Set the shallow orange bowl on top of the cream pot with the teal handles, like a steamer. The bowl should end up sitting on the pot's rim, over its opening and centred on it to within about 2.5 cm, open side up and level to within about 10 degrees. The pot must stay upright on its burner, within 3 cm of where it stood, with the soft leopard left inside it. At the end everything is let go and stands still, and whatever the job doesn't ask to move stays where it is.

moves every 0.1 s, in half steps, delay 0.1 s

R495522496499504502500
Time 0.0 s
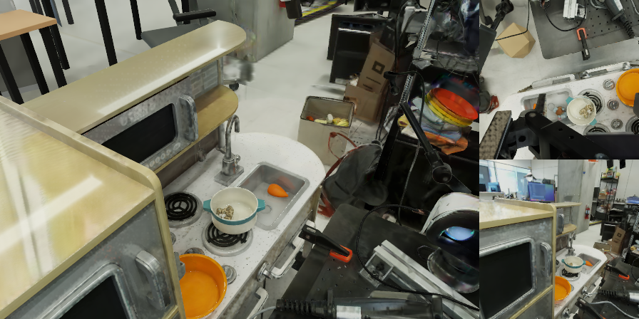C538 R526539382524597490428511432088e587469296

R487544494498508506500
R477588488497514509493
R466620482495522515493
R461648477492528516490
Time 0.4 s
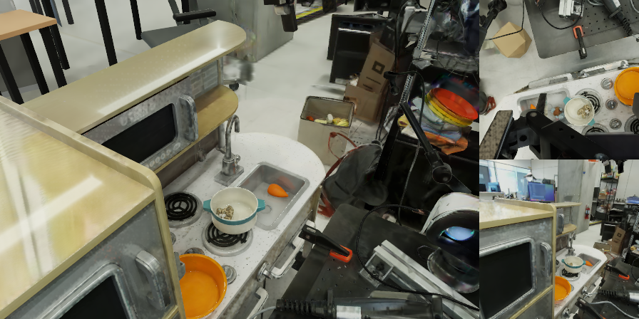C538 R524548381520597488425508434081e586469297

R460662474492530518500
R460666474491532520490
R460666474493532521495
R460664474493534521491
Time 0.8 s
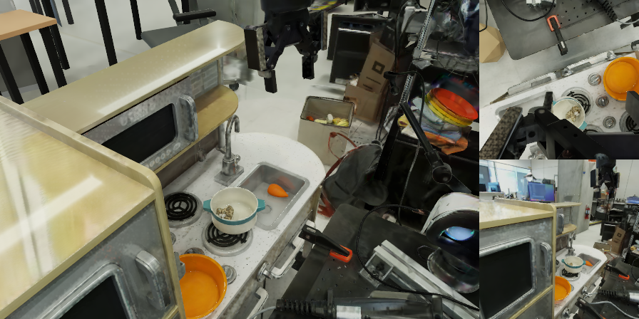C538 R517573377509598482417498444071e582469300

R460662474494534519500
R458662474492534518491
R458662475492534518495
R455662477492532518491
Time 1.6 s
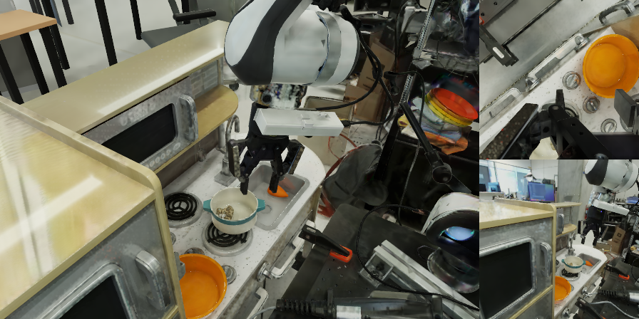C538 R505622369483595475406477475052e564477316

R452670480494524517495
R453664482496518513500
R452658486496512511500
R454632493499506508500
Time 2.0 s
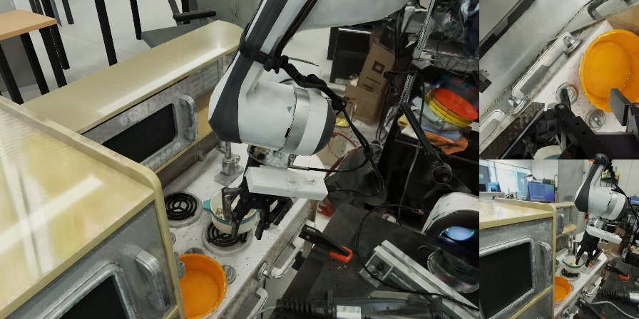C538 R500643364475594475406471485047e552486327

R456608498500504506500
R466568506
R475536511
R482512515
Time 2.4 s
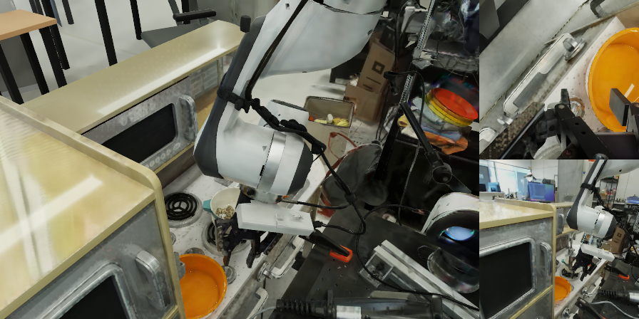C538 R496660361474593474406470487047e544498336

R487500515
R489496513
R492496510
R496498507
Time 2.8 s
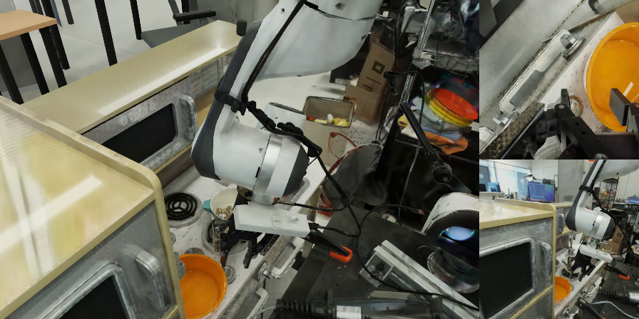C538 R494660362473593474406469487047e544499337

R499500504
hold
hold
hold
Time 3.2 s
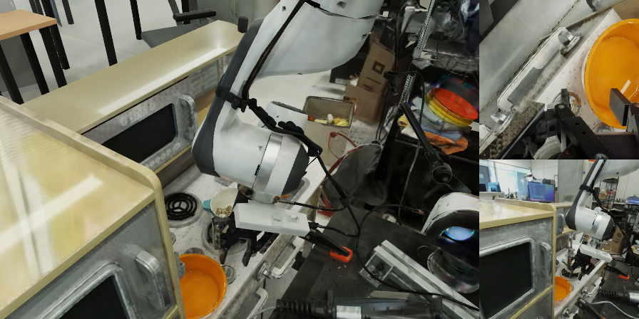C538 R494659363472593475406468487047e544499337

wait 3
R490524492
R480544485
R473566480500500500492
R470580477501500498492
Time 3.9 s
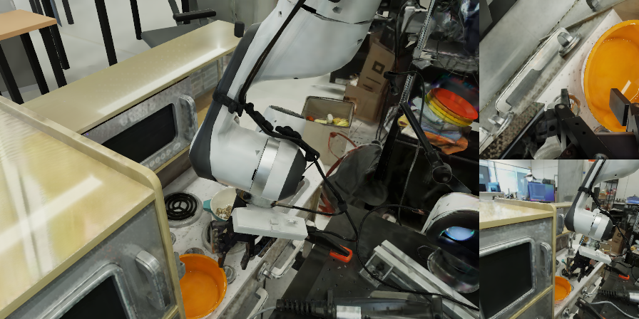C538 R492663361472593475406468487045e543502339

R473574485500500500489
R478564491500500500495
R484544499500500500492
R488528504
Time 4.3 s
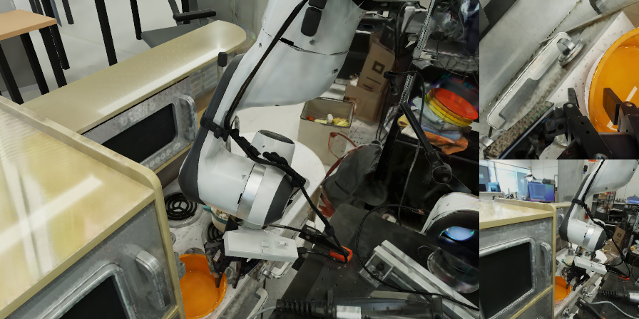C538 R489673357473593475406469487033e539510342

R492514506502500501494
R492506506
R495502503501500503495
R495500503
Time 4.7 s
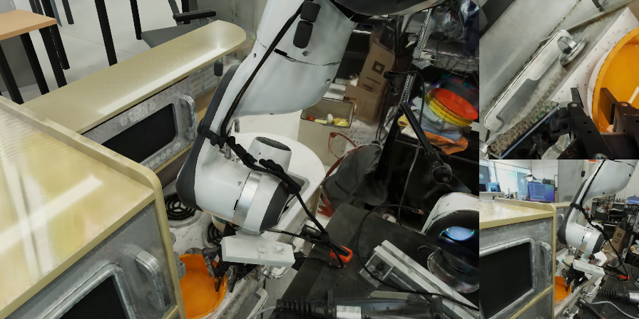C538 R489675358473593475406469487026e538512343

R497500501500500500494
hold
R499500502500500500477
R500502500500500500480
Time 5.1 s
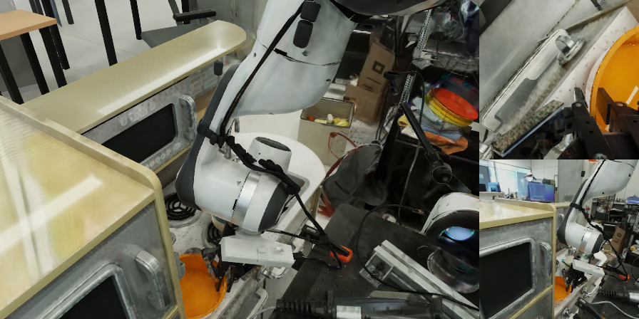C538 R488675358472593475406468487017e538513343

R502502501500500500483
R502502501500500500493
hold
hold
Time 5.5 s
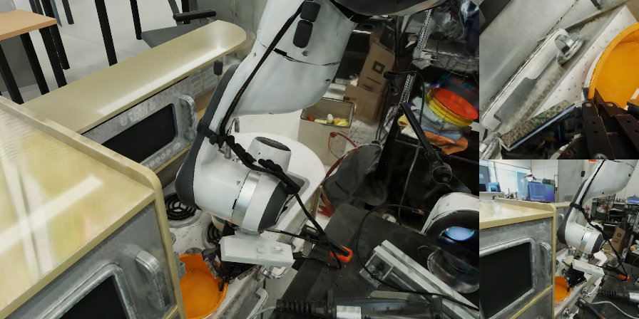C538 R488675358472593475406468487004e538511343

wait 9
R503482503
R504462506
R506426515
R507388523
R512360540
R515344551
R523362571
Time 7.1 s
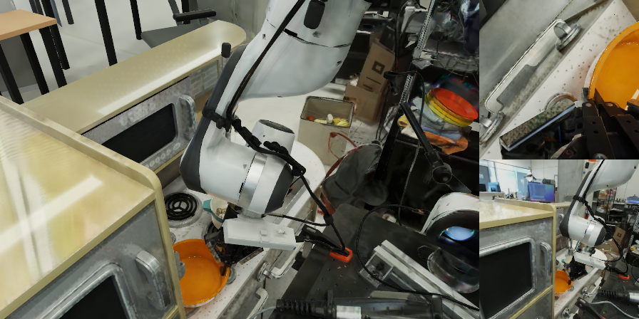C538 R489666365471593477406467486004e541506341

R531386586
R537424599495500496497
R536452609493502496497
R531472618493502496497
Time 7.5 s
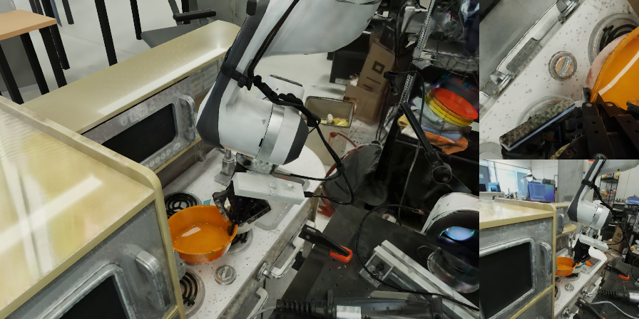C538 R495652382471593477407467485004e547498339

R526484626492502497497
R523492628492502497497
R521498627495502496497
R514498606495502496497
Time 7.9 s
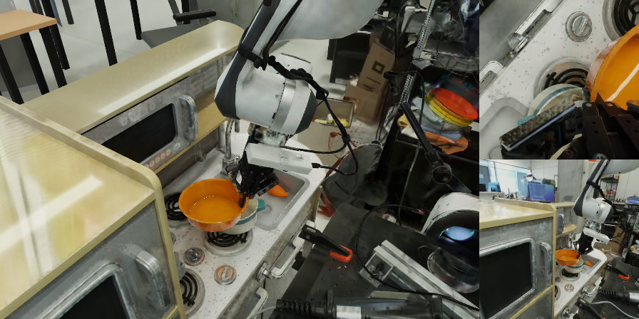C538 R500651399471593477407467486004e549501343

R507496587495500496497
R498494550493500496497
R492490525493500496497
R489488507494502494497
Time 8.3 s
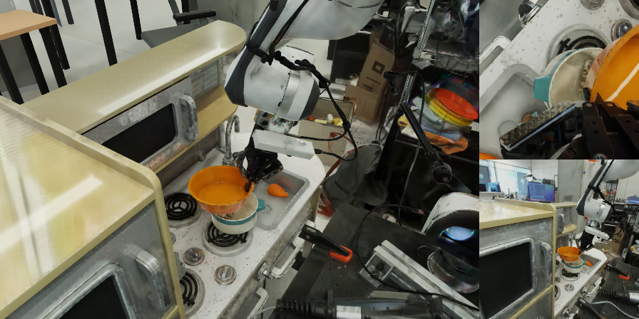C538 R503652412470593477407466485004e550507349

R489484501494502494497
R492482497494502494497
R492480497496500494497
R494482498496502494497
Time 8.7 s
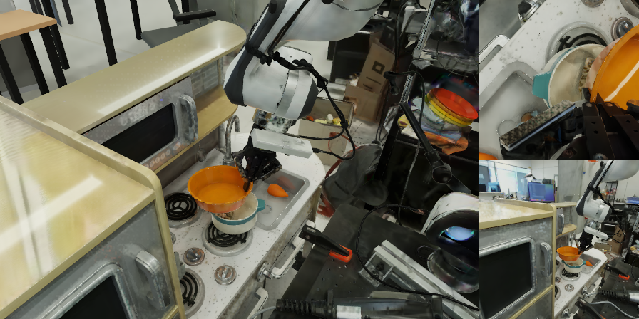C538 R502652413471593476407467486004e550508349

R497486497
R499490496
R501492496
R503494497
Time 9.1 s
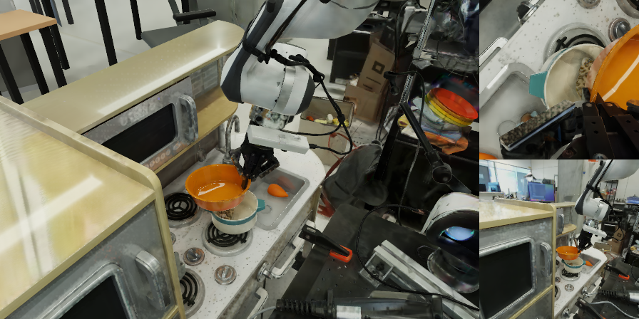C538 R501651413473593475406469487004e549508349

R503494497
R503496497
R503496497
R504498495
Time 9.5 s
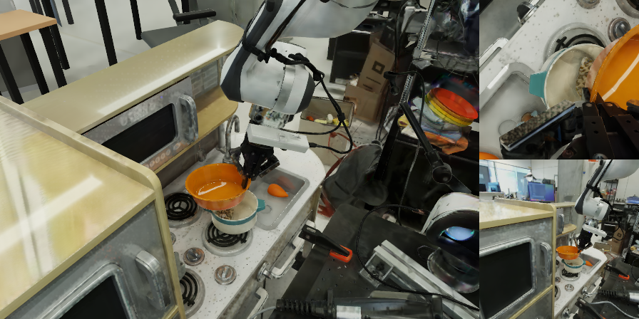C538 R501651413473593475406469487004e549508349

R504500495
R502500494
hold
hold
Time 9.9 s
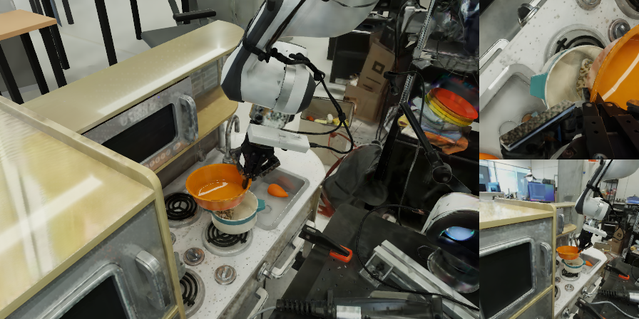C538 R502650412473593474406469487004e549507348

hold
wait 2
R516512508507500504497
R532522513513500504497
R541528516516498508497
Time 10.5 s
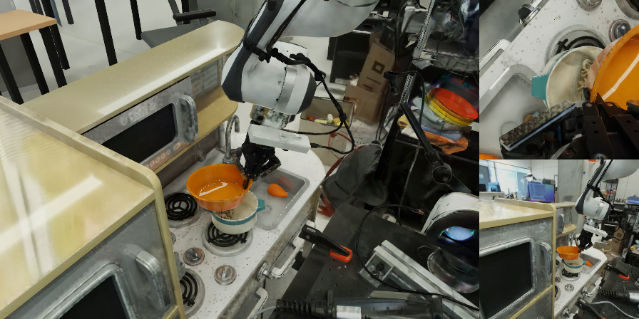C538 R503651413473593476406470487004e550507349

R532520513512498508497
R523520512511500510497
R515518513510500509497
R509520511510500509497
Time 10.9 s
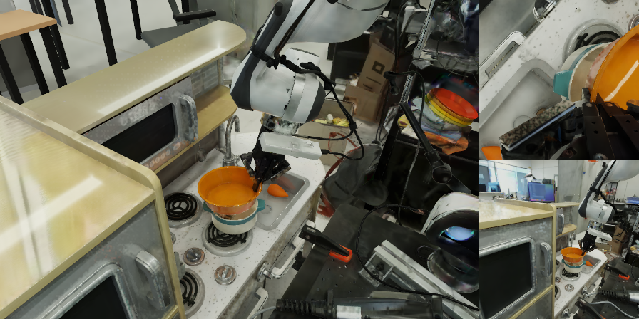C538 R509655414473594481406470485004e551507349

R507520511510500509497
R505518510508500509497
R501522509506500506497
R499524510506500506497
